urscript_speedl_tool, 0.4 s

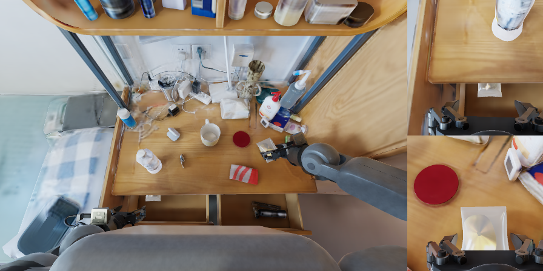R 300 816 265, -17 91 39, 91 0 41, 83. L -265 761 19, 0 93 37, 100 0 0, 89. Camera 834, 0 93 38, 100 0 0

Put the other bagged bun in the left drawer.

speedl(in_tool([-0.001, -0.001, 0.000, 0.01, -0.01, 0.00]), a=5) # right
rq_move(46) # right
speedl(in_tool([0.000, 0.000, 0.000, 0.00, 0.00, 0.00]), a=5) # left
rq_move(0) # left
